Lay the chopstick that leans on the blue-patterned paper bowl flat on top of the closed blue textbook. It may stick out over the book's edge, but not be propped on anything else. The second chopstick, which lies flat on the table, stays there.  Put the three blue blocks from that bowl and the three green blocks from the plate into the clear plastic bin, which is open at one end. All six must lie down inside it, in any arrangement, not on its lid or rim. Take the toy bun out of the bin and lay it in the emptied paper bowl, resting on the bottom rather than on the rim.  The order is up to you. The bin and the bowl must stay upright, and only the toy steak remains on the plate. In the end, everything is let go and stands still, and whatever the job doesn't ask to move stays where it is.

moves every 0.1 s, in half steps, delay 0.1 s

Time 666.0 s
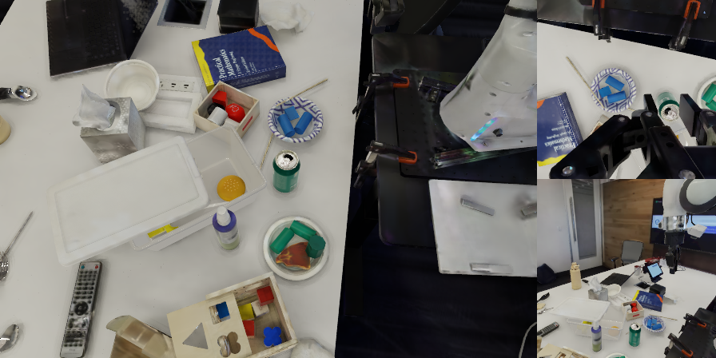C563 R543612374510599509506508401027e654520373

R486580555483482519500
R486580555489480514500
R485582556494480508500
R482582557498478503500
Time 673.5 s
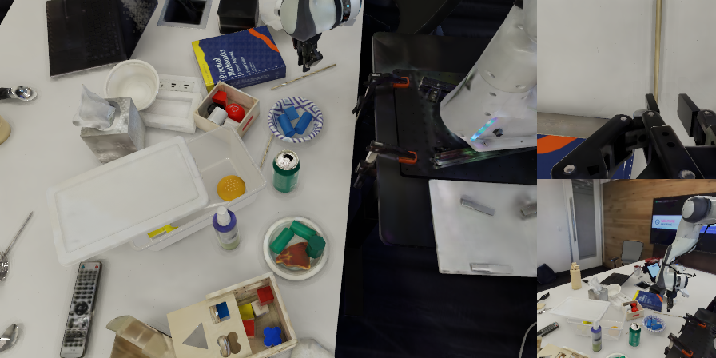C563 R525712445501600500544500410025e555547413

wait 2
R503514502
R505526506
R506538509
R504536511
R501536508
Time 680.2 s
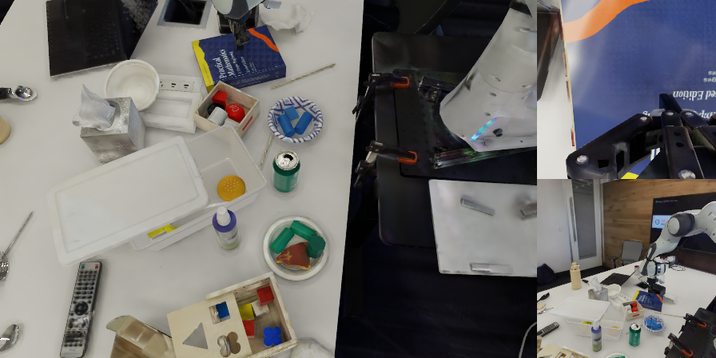C563 R479707458500600501535501406000e543560406

R486510502
R486510502
R486506502
R485506503
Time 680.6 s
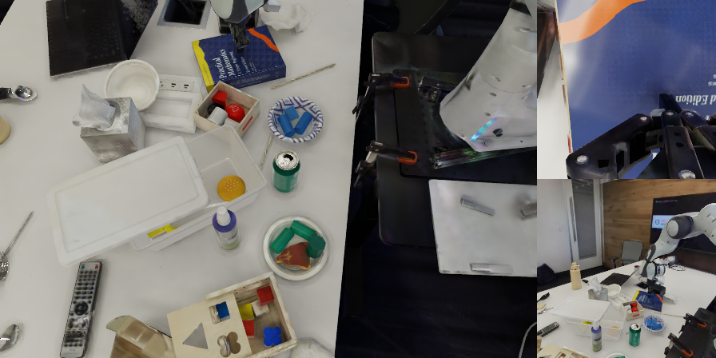C563 R479710458501600501535501406000e543563406

R485504503
R485502503
R485498503
R485496503
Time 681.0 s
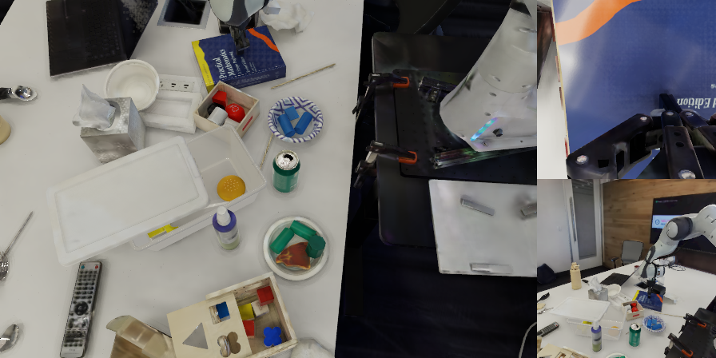C563 R479712458501600501535501406000e542564406

R485494503
R486492505
R488494503
R494496501
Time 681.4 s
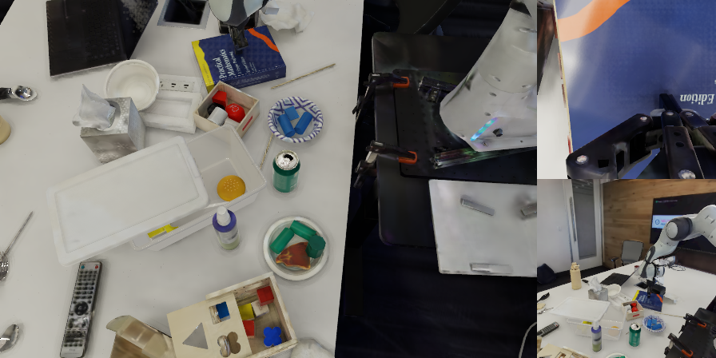C563 R477711458500600501534501406000e542564406

hold
hold
hold
hold
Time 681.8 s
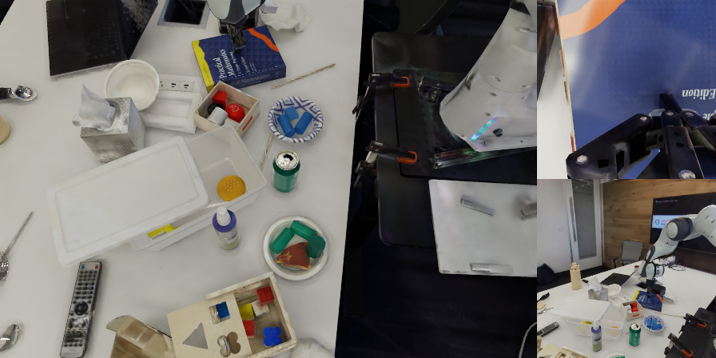C563 R477711458500600501533500405000e542564407

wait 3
R500486500
R500474500
R508450499500498500526
R519426495498498499526
R549420489498498499524
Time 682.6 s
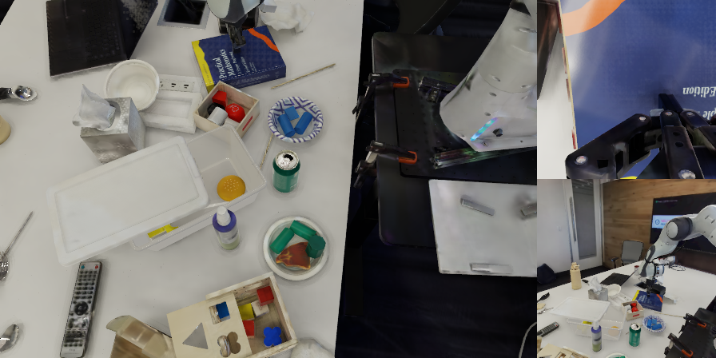C563 R476710459500600501533501406006e543563407

R580422481498496499515
R605430475498494499506
R618446472498492499500
R622458470502490501500
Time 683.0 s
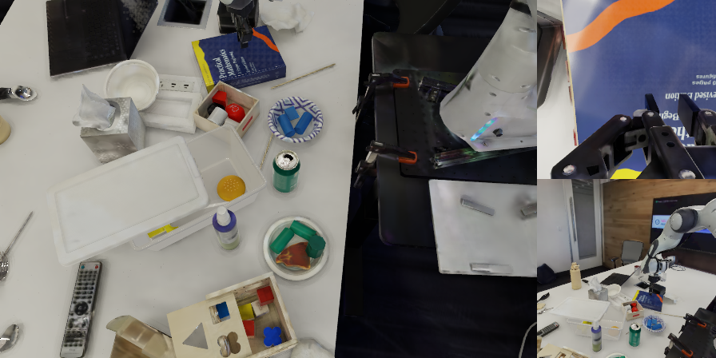C563 R483702458501600499533499406026e546555406

R620468468502490501500
R618482464502488504500
R615492465502488504500
R613498468502488504500
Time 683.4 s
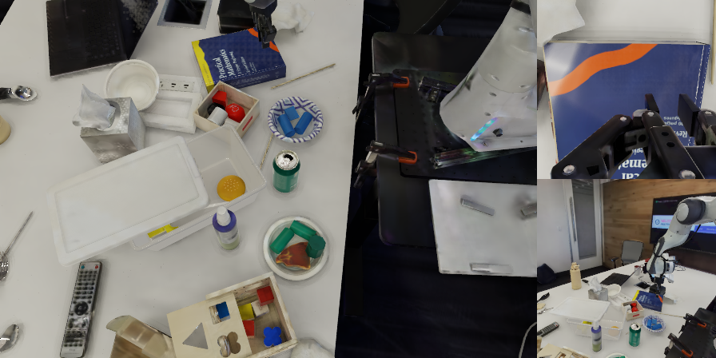C563 R498700455503600499536498407026e551547407

R609508470502488504500
R603516474502490504500
R595518475502490504500
R573510480502492504500
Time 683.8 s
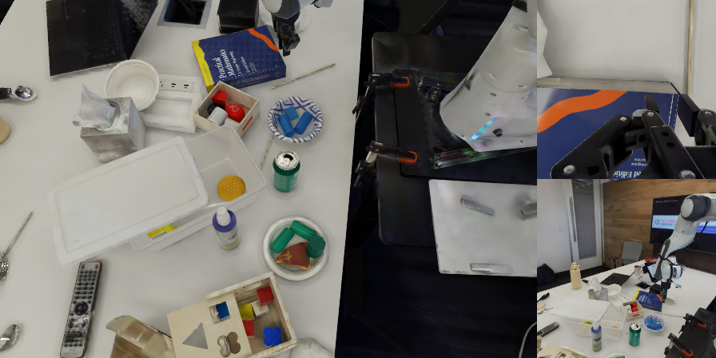C563 R513705452503600499540498408026e555544410

R559508485504492505500
R547508488505494504500
R543510490505494504500
R540512490503494502500
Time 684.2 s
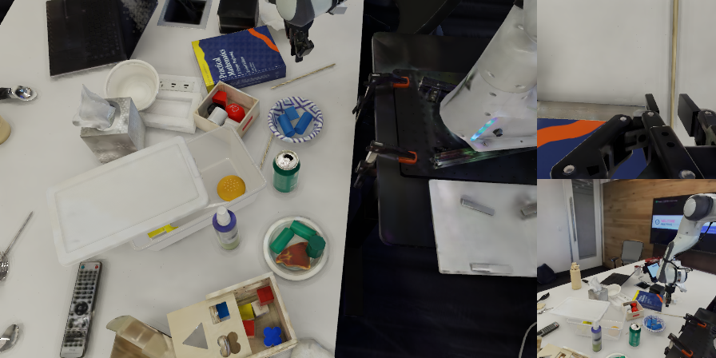C563 R521708450502600498541498409026e557545413

R536512492503494502500
R532512497505496504500
R530512498505496504500
R528510499505496504500
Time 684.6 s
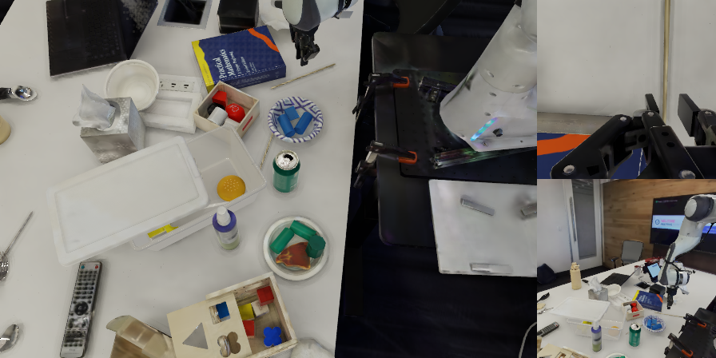C563 R524710449502600498542497409026e558545415

R528510499504494501500
R527508498504494501500
R521504499506496502500
R518500499506496502500
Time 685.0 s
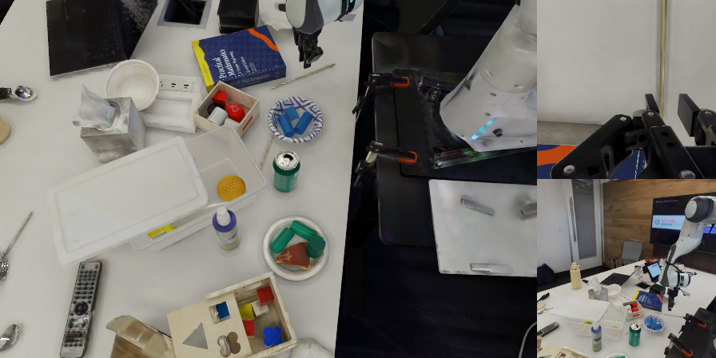C563 R527712448502600498542497409026e558546417

R516498499505496504500
R514496501503496502500
R514496501503496502500
R515496504504496501500
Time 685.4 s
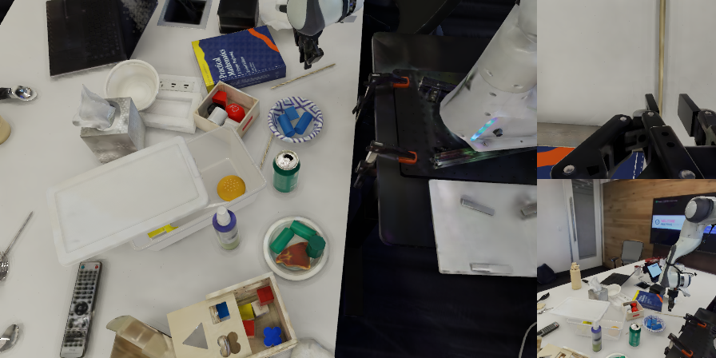C563 R527712448501600498542498409026e558547417

R513496500
R508496499
R506496499
R500494500
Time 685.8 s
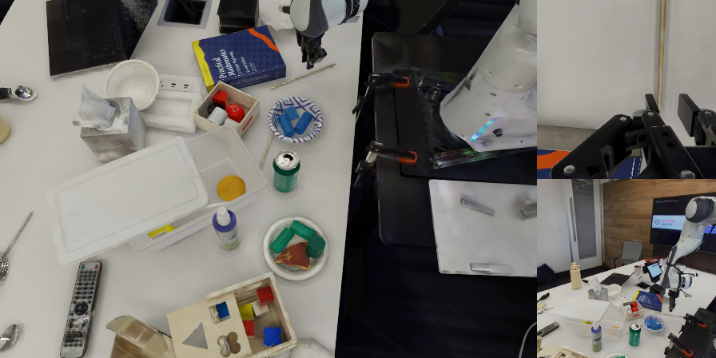C563 R529713448501600500544499410026e558547418

R499494502
R497494500
R497494500
R498496499
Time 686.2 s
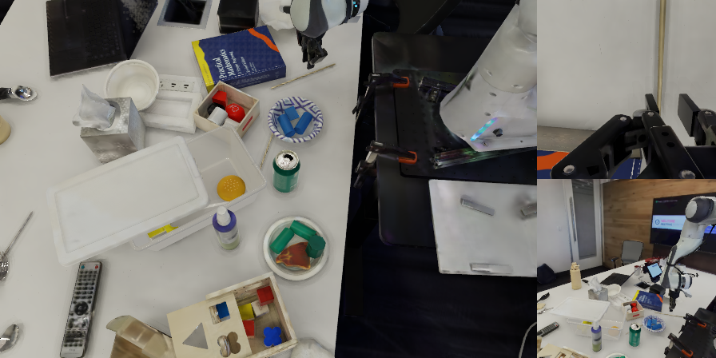C563 R529712448501600500544500410026e558547418

hold
hold
hold
R504500501
hold
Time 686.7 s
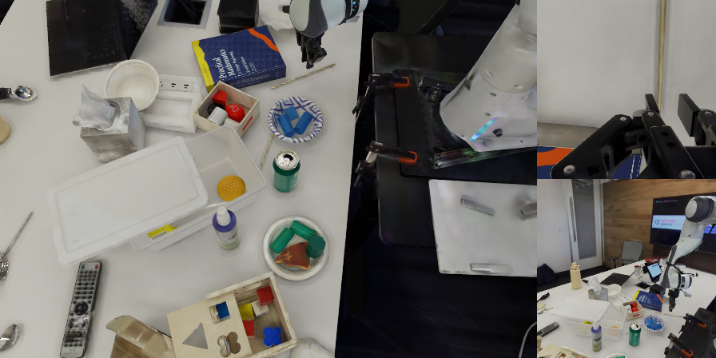C563 R528712448501600500544500410026e558546417

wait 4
R503518500
R507532500
R509542502
R508550503
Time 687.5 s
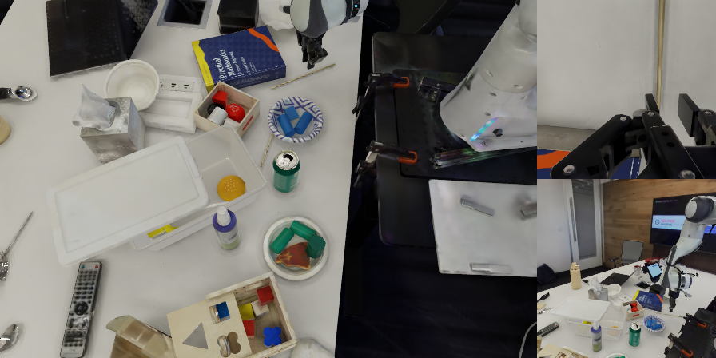C563 R529712448501600500544499410026e558547417

R502552507
R496550509
R489548511
R487546510
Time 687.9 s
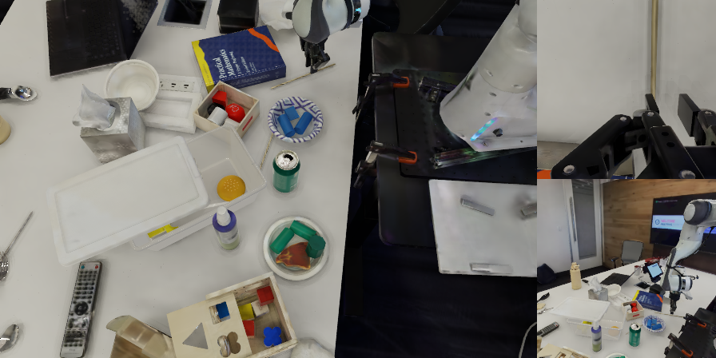C563 R531716447503600499543498410026e557550418

R487544510
R486542509
R486540509
R486534509
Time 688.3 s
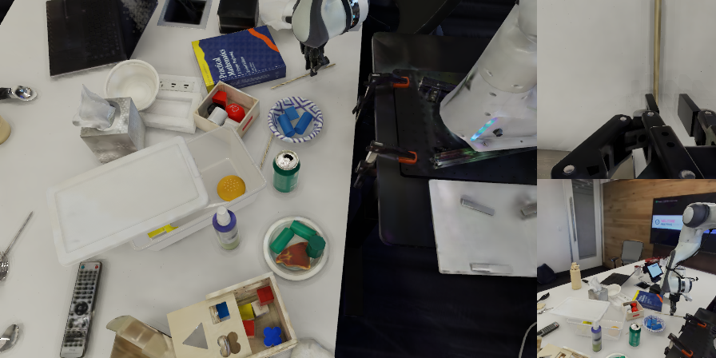C563 R532719448503600499543498410026e556552419

R486530509501500506500
R487526507501500506500
R487524507
R487522507
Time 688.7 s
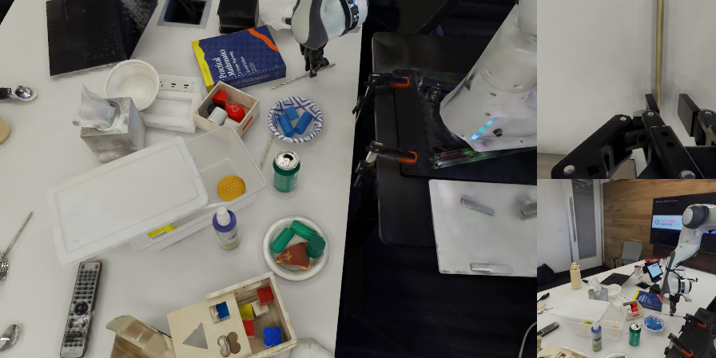C563 R532721448503600499543498410026e555554420

R485522506
R488520506
R494516505
R498510503
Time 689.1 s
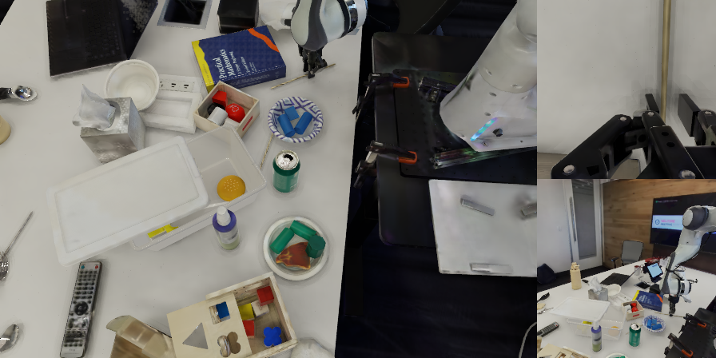C563 R530723448501600500543499410026e556555422

hold
hold
hold
hold
R500500497500500500474
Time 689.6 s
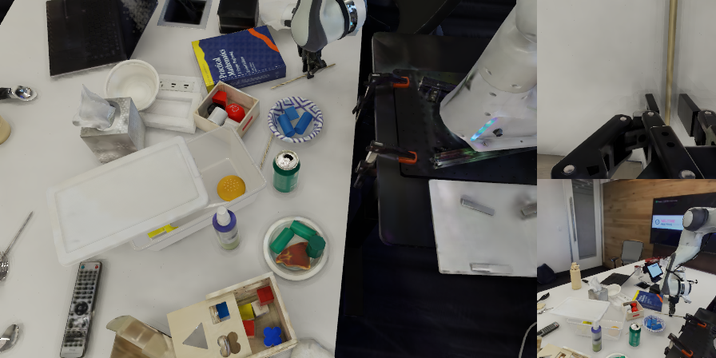C563 R530723449501600500543500410026e556556423

R500500497500500500474
R500500497500500500476
R502502497500500500486
R503500500500500500495
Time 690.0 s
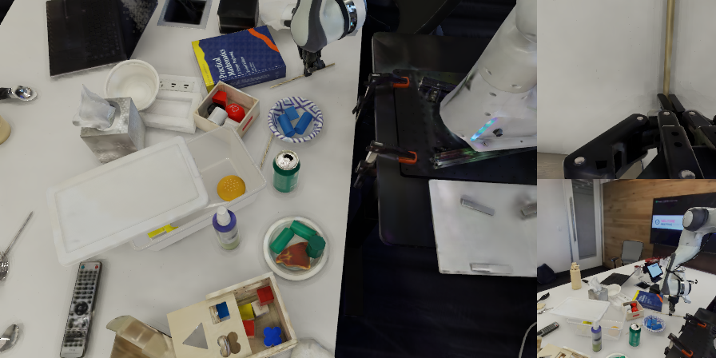C563 R529723449500600500543500410004e556556423

R503500500500500500495
R503500500500500500495
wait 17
R504488498
R504478498
R504450498
R501422498
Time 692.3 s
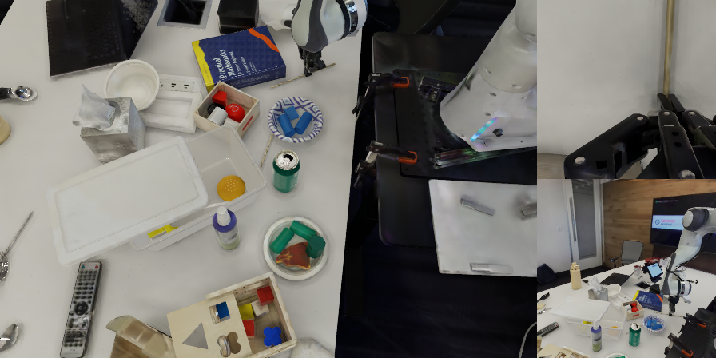C563 R530723449500600500543500410004e556556423

R490374503
R479334504
R482354501
R449358501
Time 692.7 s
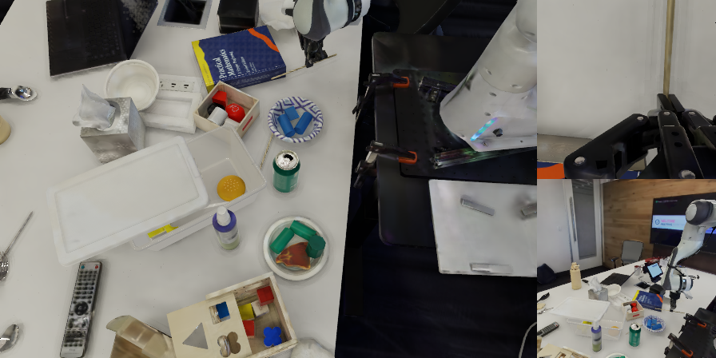C563 R529713451500600501544501410004e559548419

R419370504
R401396507498506496495
R390416512500510497495
R392434516500512497495
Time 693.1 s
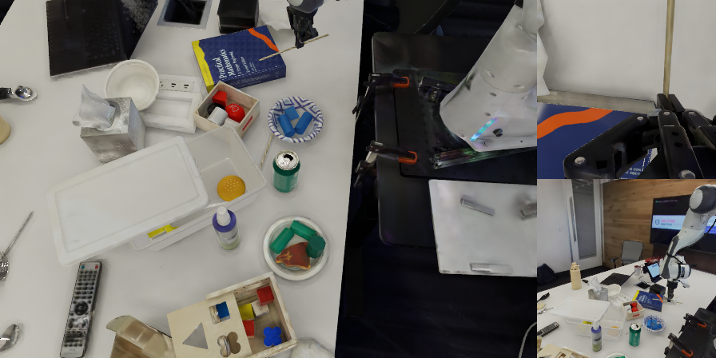C563 R519697452500600501545501411004e562537411

R395458518500512497495
R396476521497512498495
R395492522500512497495
R393512524500514497495
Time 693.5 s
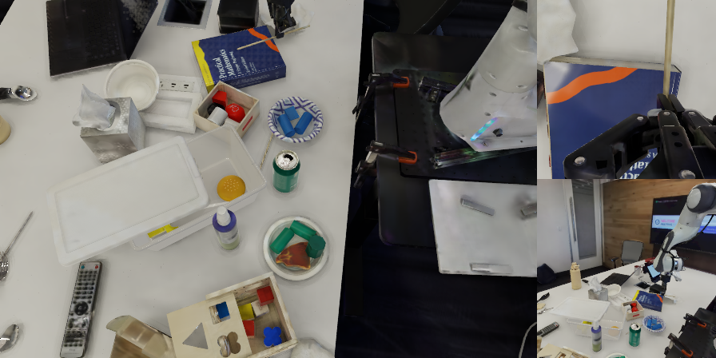C563 R506692455499600500541501409004e560537407

R393528521500514497495
R391538520500512497495
R397548519500512497495
R404548517500510497495
